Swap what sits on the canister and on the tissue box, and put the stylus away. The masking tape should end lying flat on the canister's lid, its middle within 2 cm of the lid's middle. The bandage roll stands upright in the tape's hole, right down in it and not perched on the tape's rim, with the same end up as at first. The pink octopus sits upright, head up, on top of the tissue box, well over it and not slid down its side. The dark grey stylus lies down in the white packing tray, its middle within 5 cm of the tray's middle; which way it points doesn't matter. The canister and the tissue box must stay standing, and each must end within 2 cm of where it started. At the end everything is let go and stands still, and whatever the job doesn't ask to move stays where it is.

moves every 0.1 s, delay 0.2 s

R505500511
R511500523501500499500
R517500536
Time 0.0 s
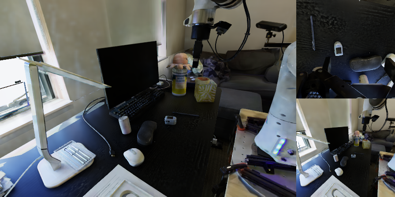C525 R549544415491599487467485407088e647450350

R520499545502500498500
R521498550503501498460
R520499551503501497460
R520499550503501497460
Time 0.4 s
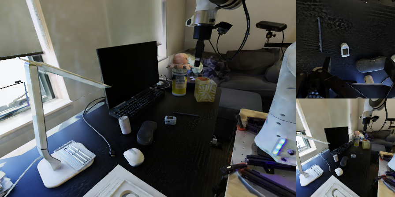C525 R554545425491599489466486407088e645449352

R520500550503500497470
R520501550503500497486
R521501551504500496495
R521502551504500496500
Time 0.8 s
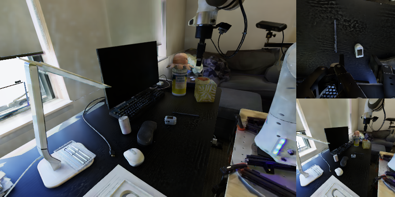C525 R560545438493599491464489407042e641448355

R521502550504500496500
R521503550503500496500
R521503550503500496500
R522505551503500496500
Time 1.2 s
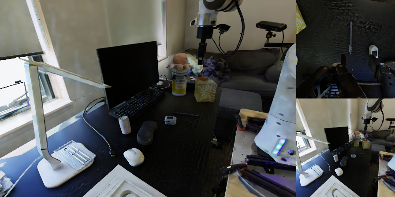C525 R566546451495600495463493407042e636446359

R522506551503500496500
R522508550503500496500
R522510550503500496500
R521513548503500496500
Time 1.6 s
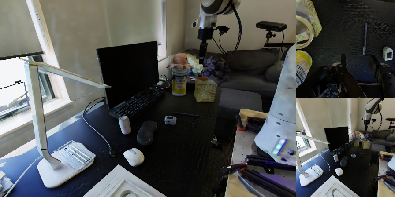C525 R572548464497600497461496408042e630445365

R520515545502500497500
R514512534
R509515526
R504516519
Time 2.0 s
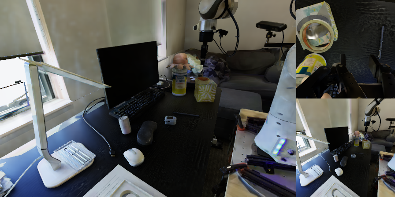C525 R579553476500600500461500408042e623444371

R502516516
R502514513
R501512510
R500510508
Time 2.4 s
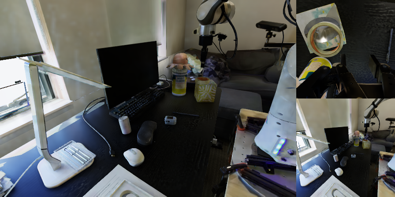C525 R580558479501600500461501408042e619445376

R499508506
R499508505
R499508504
R499509503
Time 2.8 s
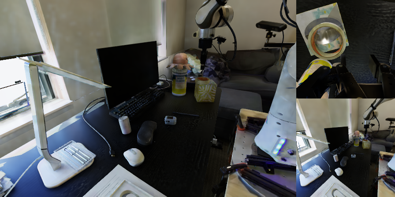C525 R581561481502600500461501408042e616445378

R499507503
R499505502
R499503501
hold
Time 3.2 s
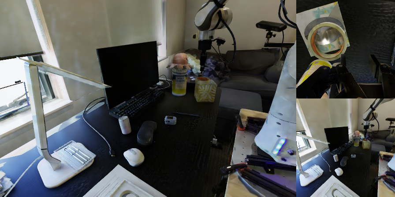C525 R581563481502600500461501408042e615445379

hold
hold
hold
hold
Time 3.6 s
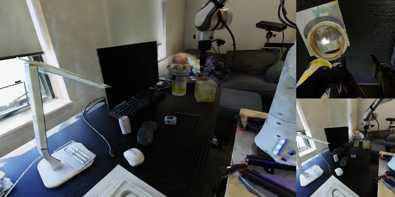C525 R580564481501600500461500408042e615446379

hold
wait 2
R503511504
R506522508
R510533510
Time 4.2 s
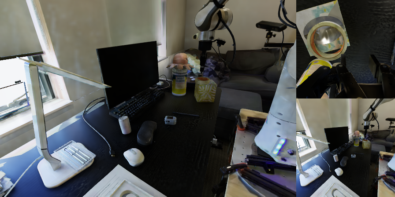C525 R580564481500600500461500408042e614446380

R512539511
R510533510
R506528507
R502523505
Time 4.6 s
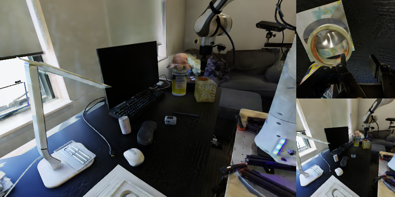C525 R583574484499600500461500408042e610447384

R500518503
R499515502
R499513501
R498511501
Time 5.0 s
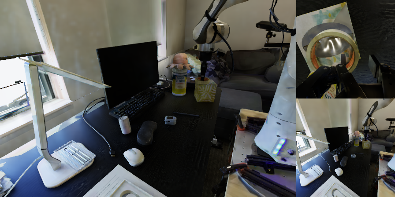C525 R584580485500600500461500408042e605449388

R498510500
R497510500
R497510499
R497509499
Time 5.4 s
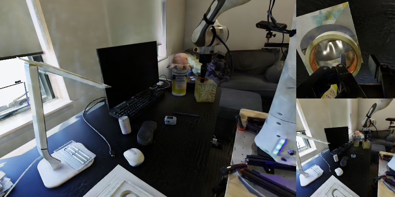C525 R585584485500600500461500408042e603450390

R497506499
R497503499
R497501499
R496500499
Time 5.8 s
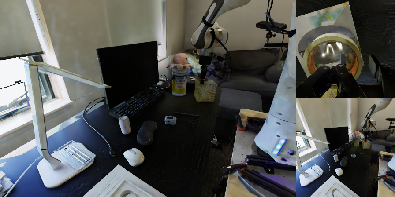C525 R585586485500600500461500408042e602451391

R497500500
R498499500
R499499500500500500460
R499499500500500500460
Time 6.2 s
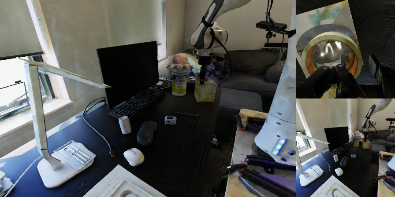C525 R584586485500600500461500408042e601451391

R499499500500500500460
R500499500500500500474
R500499500500500500489
R500499500500500500490
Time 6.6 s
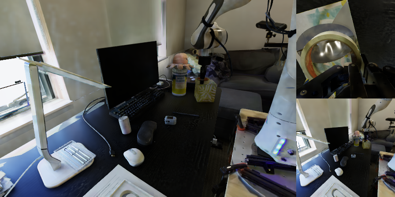C525 R584586485500600500461500408010e602451391

R500499500500500500490
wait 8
R500486500
R500474500
R491467493
R484463485
R474471476
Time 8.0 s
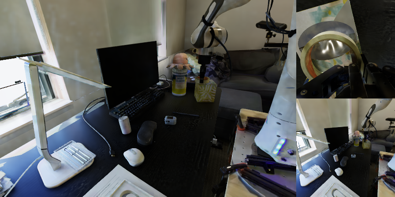C525 R583584486500600500462500408010e602450390

R467480470
R463493465
R464502464
R466510464
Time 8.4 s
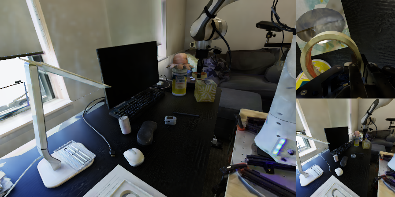C525 R575575482499600500462500408010e607448385

R468514467
R471520471
R472524473
R475530476
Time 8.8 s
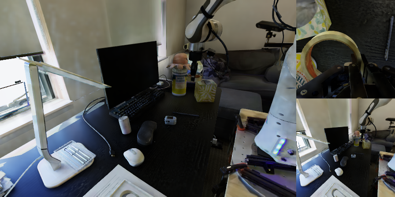C525 R563578472499600499462499407010e606447382

R476536479
R479543483
R481547485
R484551488
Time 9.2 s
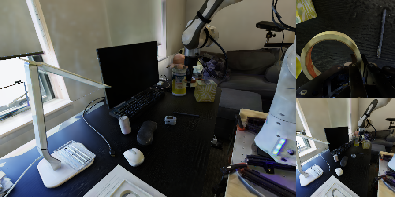C525 R556585465499600500463499407010e601448383

R487552490
R490552493
R494549496
R497538498
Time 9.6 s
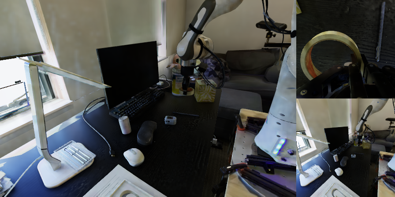C525 R551598462499600500461499408010e593452388

R499532501
R499527503
R499523504
R499521504
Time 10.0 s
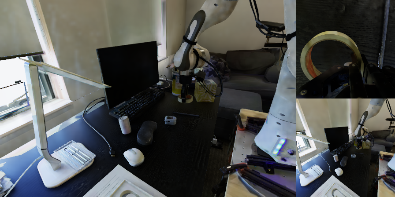C525 R550608460500600500461500408010e586456392

R500519503
R500518503
R500517503
R500517503
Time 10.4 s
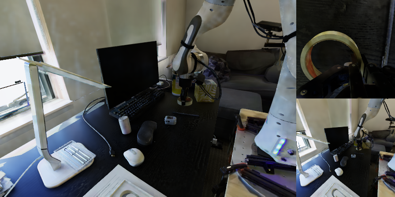C525 R550612461500600500461500408010e583459394

R500517502
R500515502
R500512502
R500509502
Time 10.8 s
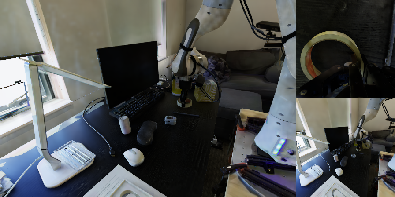C525 R550615461500600500461500408010e582460396

R500507502
R500506502
R500506502
R500505501
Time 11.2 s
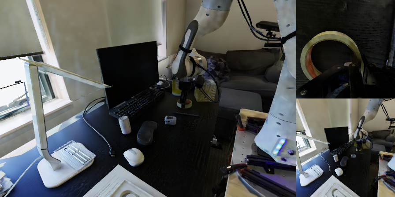C525 R550616461500600500461500408010e581461396

R500503501
hold
hold
hold
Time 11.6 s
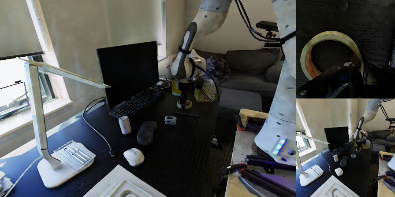C525 R550618461500600500461500408010e580462397

hold
R501498499
R501498499
R501498499
R501498499
R500498499
R500498499500500500525
R500498499500500500525
R500498499500500500525
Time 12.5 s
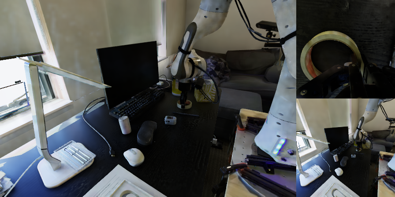C525 R550618462500600500461500408010e580462397

R500498499500500500516
R500498499
R500498499
R500499499
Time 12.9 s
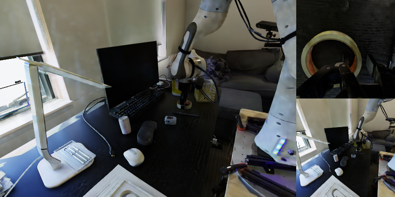C525 R550618462500600500461500408035e580461397

R501499498
R501500498
R501500498
R501500498
R501500498
R501486498
R501472498
R502450499
R502434500
R502423502500500500500
R503419503
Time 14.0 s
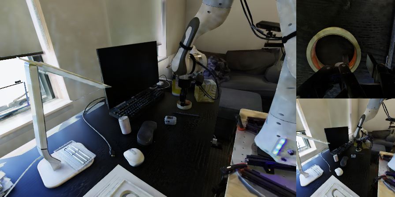C525 R550608463500600500462500407035e586457393

R504421508500500500540
R505424513500500499540
R504427522501499499540
R503429530501499498540
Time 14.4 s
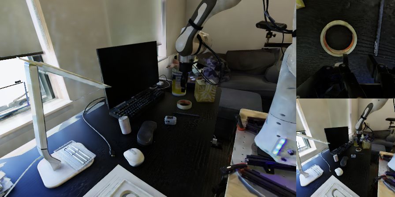C525 R550584464498600499464498407048e599449384

R502432538502499497527
R503435543502500497515
R504441547502499496500
R506446549501499496500
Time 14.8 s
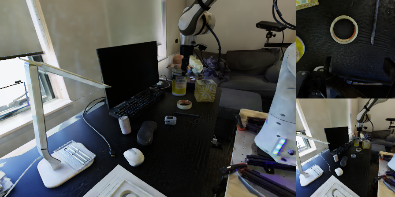C525 R550563471497600499466498406087e608446379

R507453550501498496500
R506459550501498496500
R504466551501499495500
R501472551501499495500
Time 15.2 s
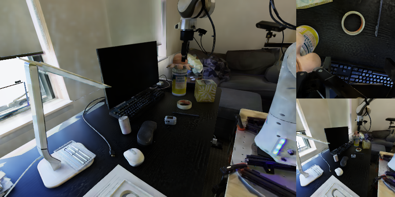C525 R552545481496600499467498406087e609446380

R499475553500499496500
R497477554500499497500
R498479556500499497500
R498479557500500496500
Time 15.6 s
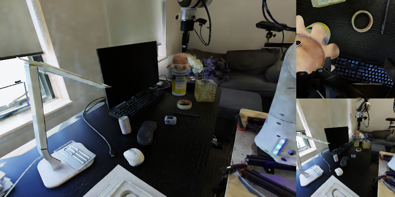C525 R553535492497600500469499405087e605448384

R498482558500500496500
R498483559500500496500
R498488561500499496500
R498493560500499496500
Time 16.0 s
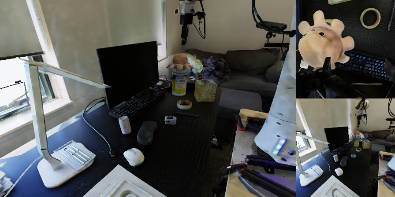C525 R554527504497600500469499405087e598452392

R497500550500500497500
R496511543500500497500
R495518535500500497500
R495520530500500497500
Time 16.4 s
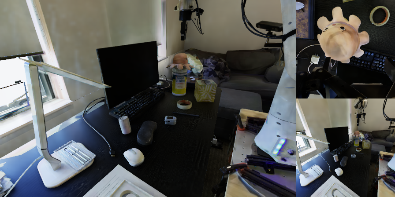C525 R555523516497600500469499405087e593458401

R495518525
R495518519
R495517514
R495517511
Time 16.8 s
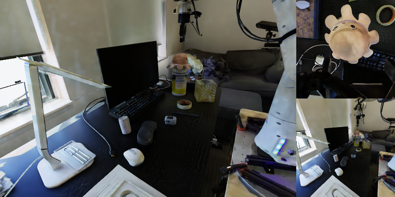C525 R555526521499600500469500405087e590461405

R495517511
R495519511
R495520511
R495519511
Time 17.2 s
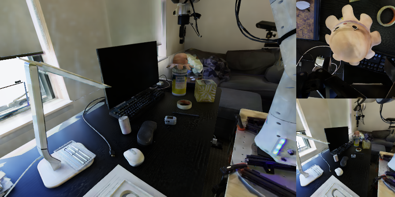C525 R555529521499600500469499405087e590462406

R495517510
R495514509
R495512509
R495512509
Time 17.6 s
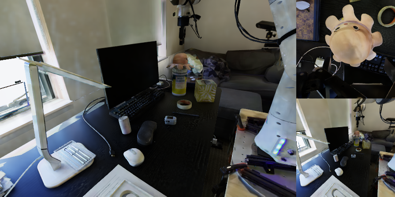C525 R555531522500600499469499405087e589463407

R495512509
R496511508
R497508507
R499503505
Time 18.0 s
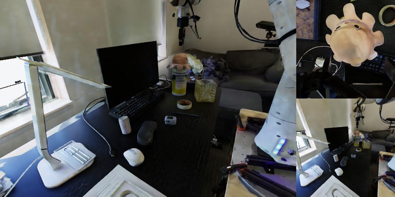C525 R554533523500600500469500405087e589464407

R499498504
R499496502
R499496500
R500498499
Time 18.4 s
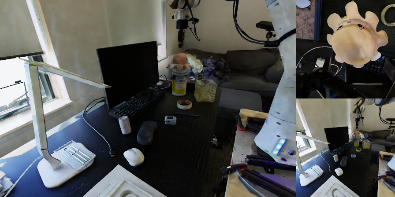C525 R554534524500600500469500405087e588465408

R500499498
R501500497
R501501498
R501501498
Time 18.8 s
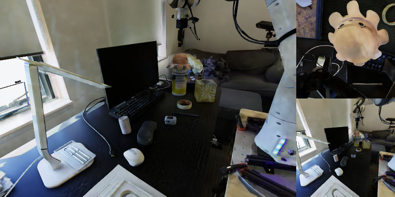C525 R554533525500600501469501405087e588465409

hold
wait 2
R500504498500493500500
R500508497500486500500
R500514495500480500500
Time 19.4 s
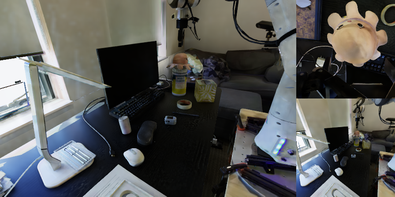C525 R554534524500600500471500404087e588465409

R501519494500477500500
R502528495501479499500
R502533495501483499500
R503528495501488499500
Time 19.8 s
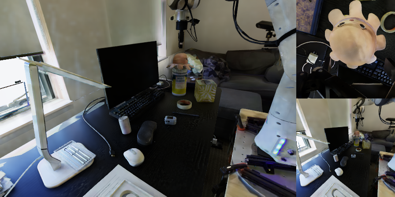C525 R553538523499600499492498400087e588465409

R504526496502493499500
R504522498502496499500
R504520499502498499500
R504516498
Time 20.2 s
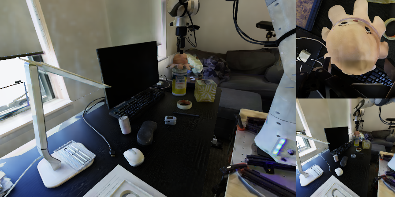C525 R553546522499600498501498400087e588465409

R504514499
R503512499
R503511499
R503511500
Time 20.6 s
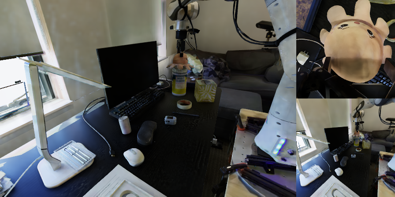C525 R553550522499600498501498400087e587465409

R503513499
R503514498
R503513498
R503511498
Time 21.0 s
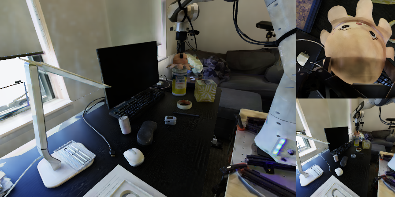C525 R553552523499600499501499400088e587466409

R503510498
R503510498
R503509498
R503508498
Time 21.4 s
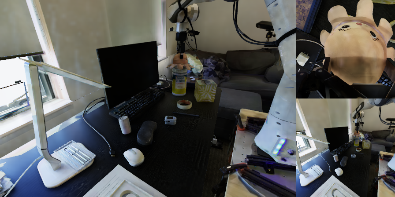C525 R553553523499600499501499400088e587466409

R503507497
R503505497500500499460
R503504497500500499460
R503504497500500499460
